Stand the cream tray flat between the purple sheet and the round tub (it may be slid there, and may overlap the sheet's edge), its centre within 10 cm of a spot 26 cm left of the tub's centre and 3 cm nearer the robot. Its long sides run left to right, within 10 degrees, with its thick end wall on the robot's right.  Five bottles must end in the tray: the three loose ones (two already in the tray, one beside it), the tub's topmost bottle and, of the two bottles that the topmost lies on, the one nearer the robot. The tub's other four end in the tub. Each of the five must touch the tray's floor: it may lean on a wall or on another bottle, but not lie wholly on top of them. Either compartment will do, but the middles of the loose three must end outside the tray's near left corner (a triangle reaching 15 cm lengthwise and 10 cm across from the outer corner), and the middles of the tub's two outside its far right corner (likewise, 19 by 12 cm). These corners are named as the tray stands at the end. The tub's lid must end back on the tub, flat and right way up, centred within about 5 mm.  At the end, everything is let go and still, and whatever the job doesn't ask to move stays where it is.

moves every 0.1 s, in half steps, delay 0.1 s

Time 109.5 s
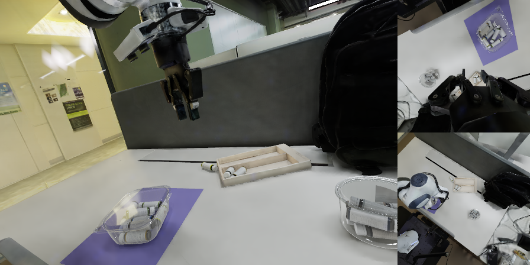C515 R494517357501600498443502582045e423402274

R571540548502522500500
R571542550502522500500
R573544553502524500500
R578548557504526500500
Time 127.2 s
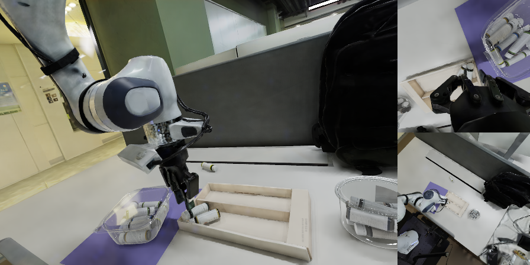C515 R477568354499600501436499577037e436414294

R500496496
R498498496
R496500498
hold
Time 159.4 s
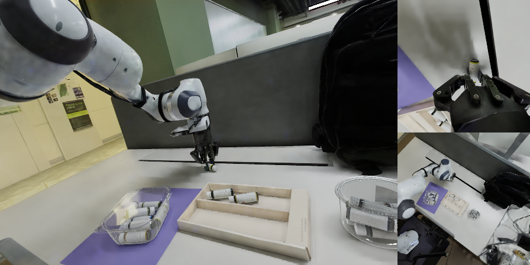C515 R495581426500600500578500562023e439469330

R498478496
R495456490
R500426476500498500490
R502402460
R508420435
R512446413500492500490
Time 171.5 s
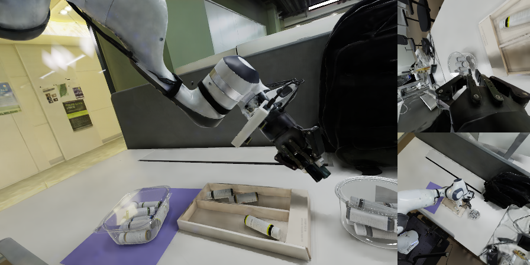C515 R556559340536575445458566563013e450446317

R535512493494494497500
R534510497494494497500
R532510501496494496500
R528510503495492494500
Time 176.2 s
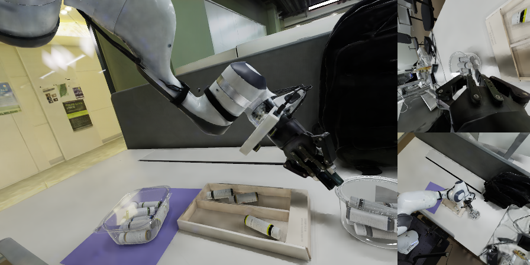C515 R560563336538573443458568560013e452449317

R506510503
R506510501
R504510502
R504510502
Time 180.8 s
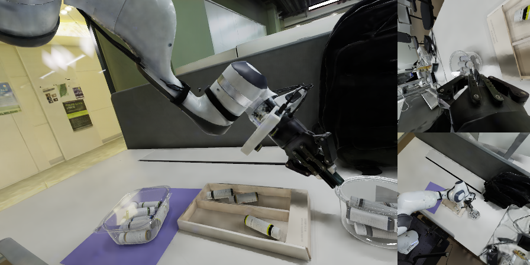C515 R561562337539573444458569560006e452449317

R497496508500498500506
R497496508500498500506
R494494503
R494494501
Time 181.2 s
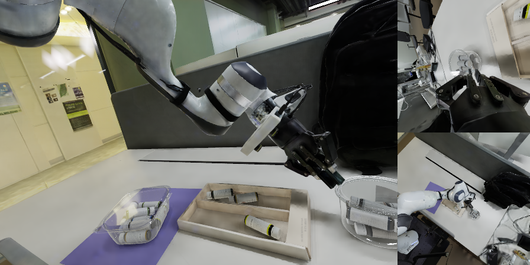C515 R561563337539573445458568560012e452449317

R494494501
R494494501498502500494
R494494501498502500494
R494494503498502500495
R492496503
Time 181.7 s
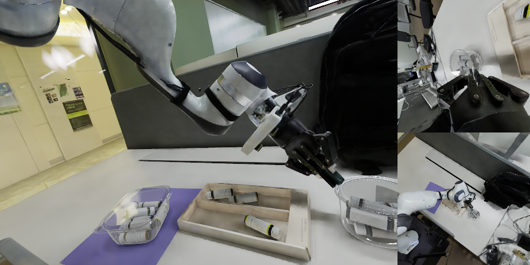C515 R561562337540573444458568560007e452449317

R492496503
R492496503
R492496501
R494498501
R496498498
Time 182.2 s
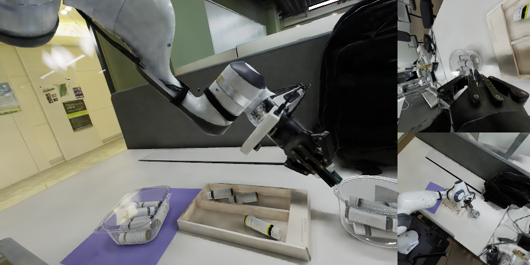C515 R561562338540573444458569559007e452449317

hold
hold
hold
hold
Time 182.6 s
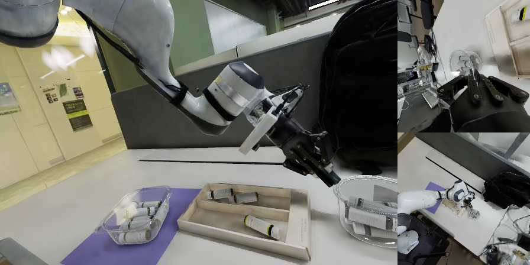C515 R560562338540573444458569559007e451449317

R502498498
R504498498
R504498498
R504498500
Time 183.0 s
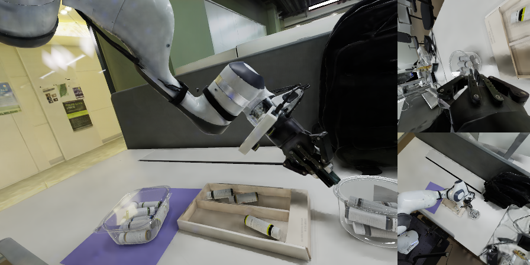C515 R560562338539573444458569560007e451449317

R504498500
R504498500
R504498500
hold
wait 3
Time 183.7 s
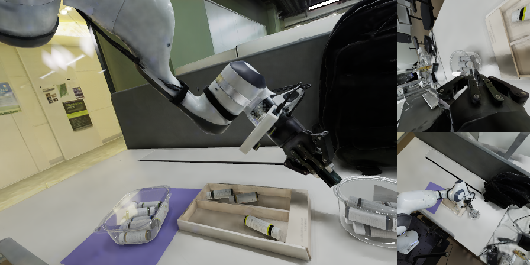C515 R560562337539573444459569560007e452449317

hold
R500502500
R500504500
R500506502
R500508502
R500508502
R500508502
R500512500
R500514500
R500512500
R502510502
R502510502
R502510502
R502510502
R502510502
R502510502
R502510502
R500510502
R500508502
R500508502500498502493
R500508502500498502493
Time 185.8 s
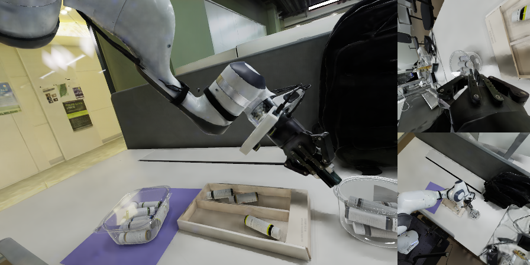C515 R560562337539573443459569560006e452450317

R500508504502498502495
R498510502
R498510502
R498510502
R498510502
R498510502
R498510502
R498510502
R498510502
R498510502
R498510502
R498510502
R498510502
R498510502
R498510502
R498510502
R500504502
R500498502
R500494500
R500492500
R500490500
R502488498
R502486498
R502484498
R502482498
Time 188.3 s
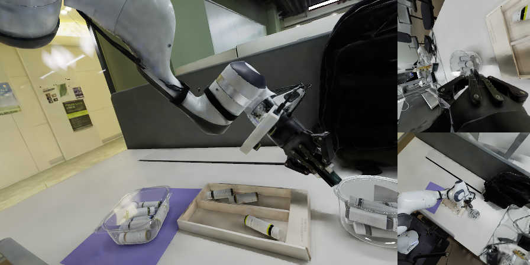C515 R561562337539573443458569559003e452450317

R502480496
R504476496
R503472494
R503472494
R502472496
R500472496
R500472498
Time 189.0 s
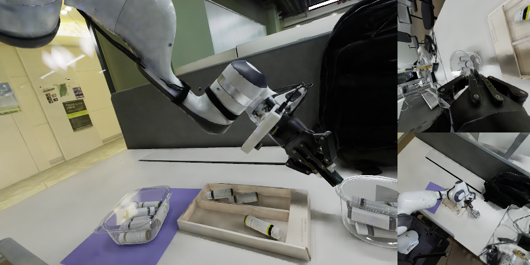C515 R561562337539573443458569559003e452449317

R500472498
R500472498
R498476496
R496484496
R491494495
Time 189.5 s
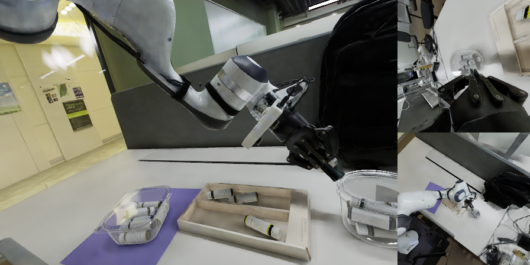C515 R562558337539573444458568560003e452448316

R489502495
R492506497
R494506501
hold
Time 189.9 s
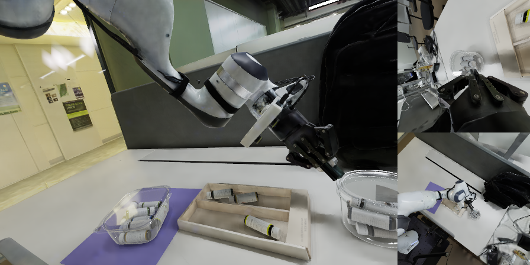C515 R561558336538574444457568560003e452447315

hold
R502498504
R504498502
R506498499
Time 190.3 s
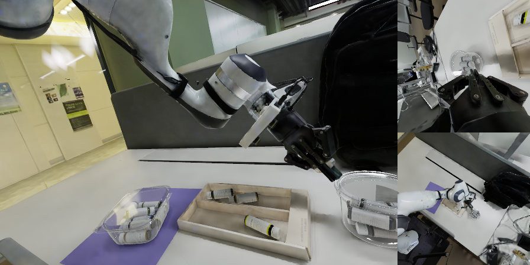C515 R561558337538574444457568560003e451447316

R504498498
R504498498
R504498498
R504498498
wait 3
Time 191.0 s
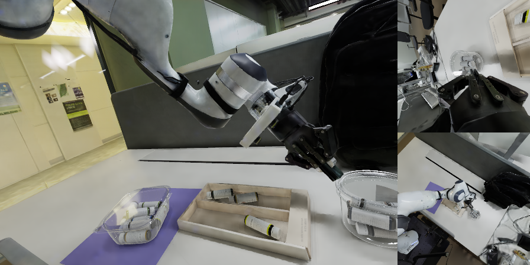C515 R561558337538574444457568560003e451446316

hold
R490488505496500496497
R483474510491500495497
R456476522491500495497
R429482531494502497497
R424488529494502499497
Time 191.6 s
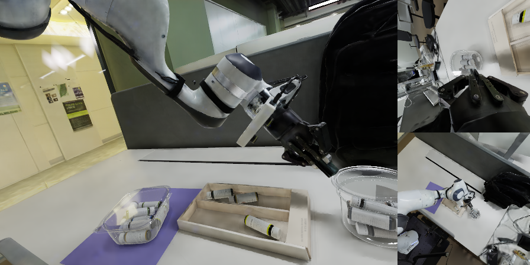C515 R559557339541572444458569559003e449446317

R416490528494504501497
R414492526494504501497
R424492521496504500497
R418494526
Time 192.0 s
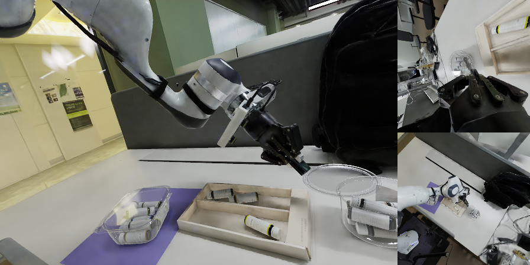C515 R548556346542571444459570558003e443443319

R412494528
R420494523496504502497
R418506526496504502497
R418516526496504502497
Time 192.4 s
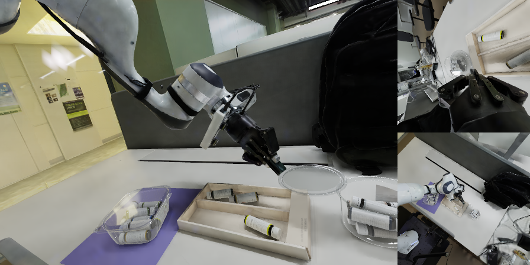C515 R537557352542571444459570558003e438441320

R435516518496504502498
R457534508496504502498
R476546498496506502498
R487552493496506502498
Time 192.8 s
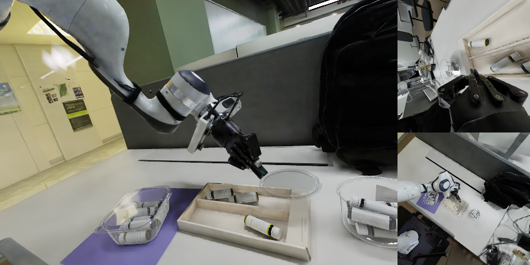C515 R528560355542571444458570558003e435441322

R495558494496506502498
R498558500
R503554506
R505548512
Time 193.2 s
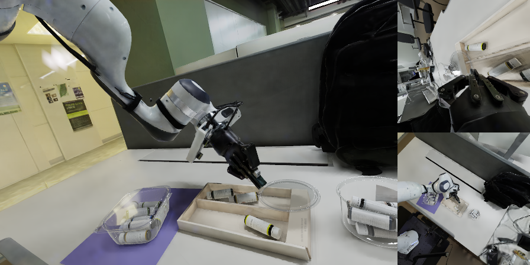C515 R526566353542570442459571557003e435444323

R507538513
R509536513
R507534515
R507536513
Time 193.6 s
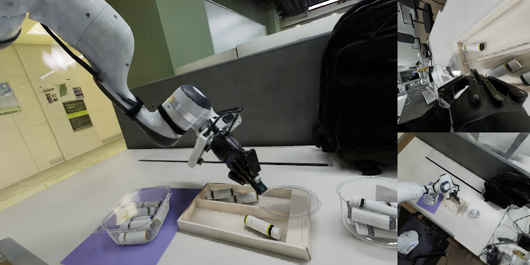C515 R526569353542570442459572556003e435446324

R507540513
R505536514
R505530514
R505526514
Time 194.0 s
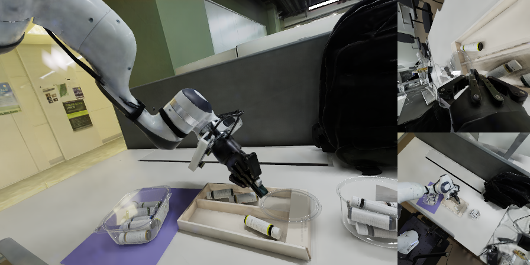C515 R526571353542570442459572556002e436448325

R505522514
R505518512
R505512508
R501508506
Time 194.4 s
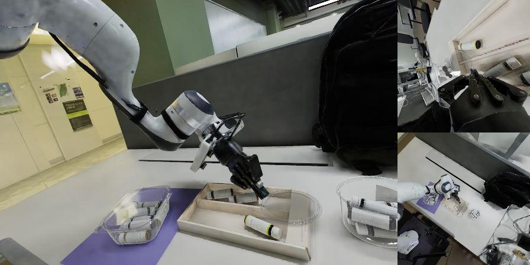C515 R527573354541570442460571558002e437450325

R496510502
R496510502
R494508501
R494508501
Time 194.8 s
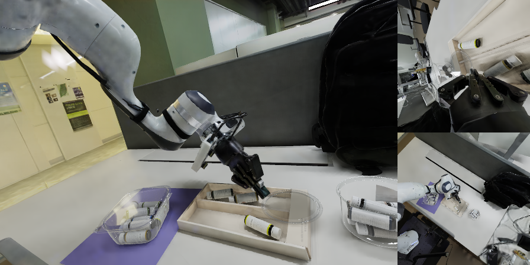C515 R528573354541570442460571558002e437450325

R494508501
R494508501500500502516
R494508501500500502516
R496508500500500502515
R500500500498498500506
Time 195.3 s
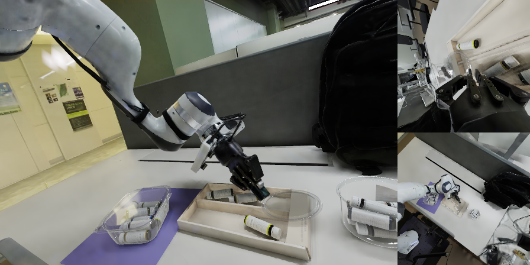C515 R527575355540571442460571558015e437451325

R502494500
R502492500
R502492500
R502492500
R502494500
R500494498
R500494498
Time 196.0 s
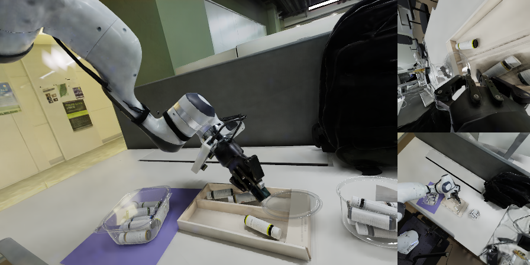C515 R527575355540571442459571558018e437452325

R493478509
R484464522500500500500
R493452509508514501500
R501444490516526503500
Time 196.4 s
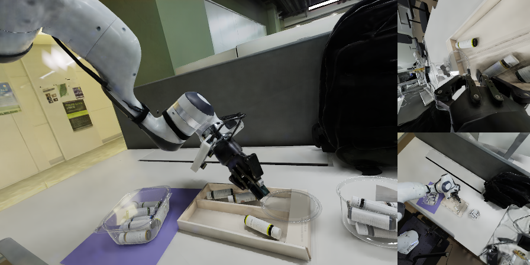C515 R527574357541571443459570558018e438451325

R517440468524540504500
R530438453528548503500
R535440447533552505500
R533442449533554505500
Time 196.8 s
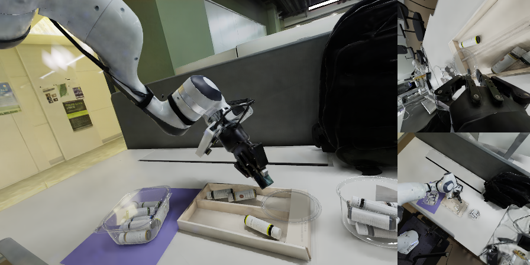C515 R531566355531578445468563571018e440446322

R530448451533554505500
R526452455533554505500
R526458457533554505516
R526464459533554505516
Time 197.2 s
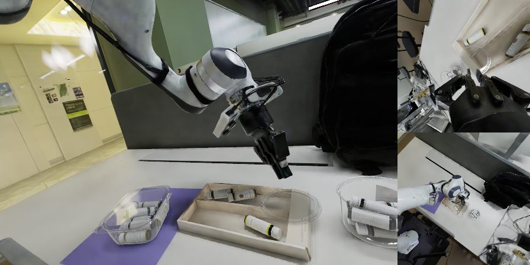C515 R540559348517587453486549586019e447440315

R531472461533554505514
R535478463533554505505
R541486464534554503500
R545494466534554503500
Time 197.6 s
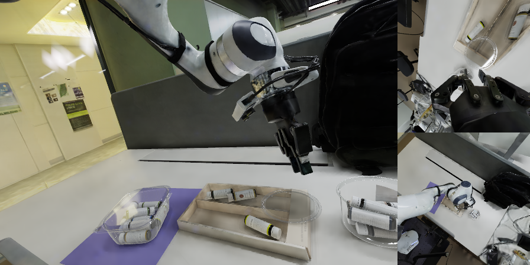C515 R547554341505593465506535593034e453437308

R549498467534554503500
R553500469534554503500
R557500469534552503500
R558502473532550501500
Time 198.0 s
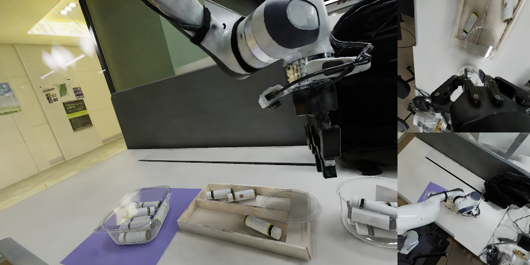C515 R556554333495598483531518593034e460437300

R547504482524540500500
R539510488522536500500
R532514495520534500500
R530518499518532500500
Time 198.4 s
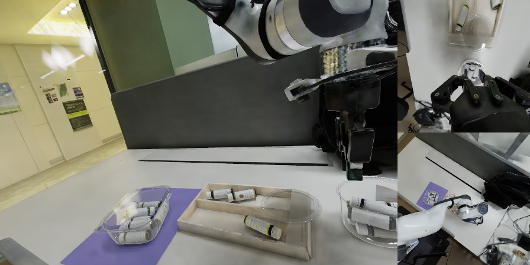C515 R562553328492600494545509589034e465437295

R530518497514530501500
R522516500510522501500
R518520504508518499500
R515522507506516499500
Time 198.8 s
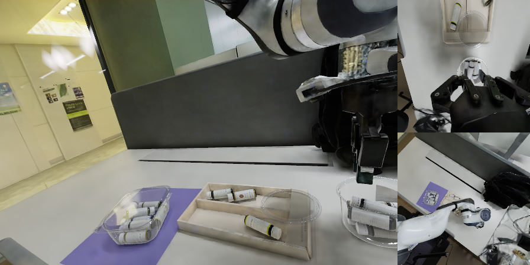C515 R565554327491600502553503585034e467438293

R515526507506516499500
R514528505506516499500
R516528503506514499500
R514522503504512500500
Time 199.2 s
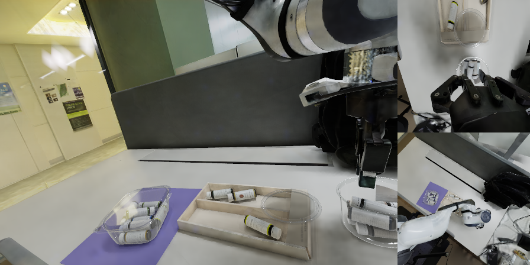C515 R566556326491599504556502583034e468439292

R513516505504512500500
R511510507504510500500
R509508507502510500500
R507508507502510500500
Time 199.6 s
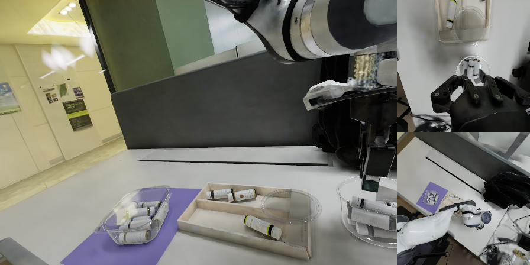C515 R567557326491599505557501582034e469440292

R507510507502508500500
R505510506502508500500
R504508502
R504504500
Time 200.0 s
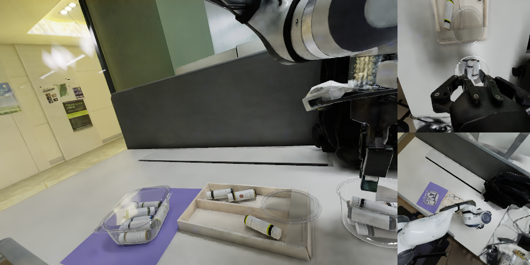C515 R568558327491599506559501580034e470440292

hold
hold
hold
hold
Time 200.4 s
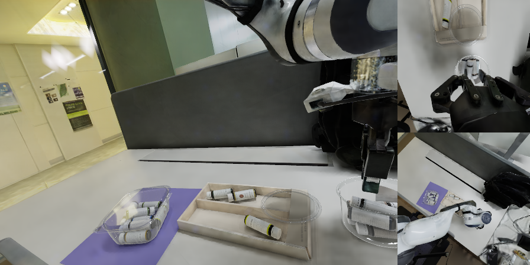C515 R568559327491599506560500580034e470441292

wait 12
R494518501500502500500
R492534503500506500500
R492542503500508500500
R494546503500506500500
R498544502
R500538502
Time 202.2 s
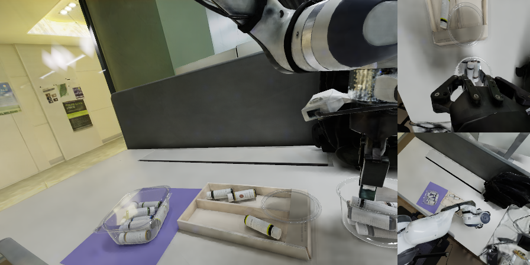C515 R567564327491599507562500578034e471443292

R500532502
R502526504
R500522502
R500522502
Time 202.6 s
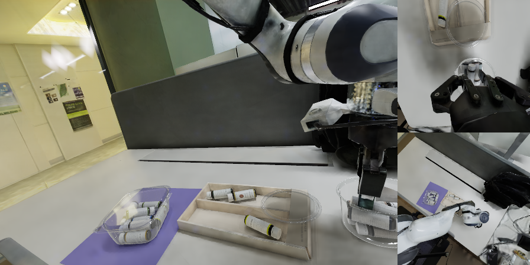C515 R567567327491599507562501578034e472445293

R498522500
R498518500
R500514500
R498512498
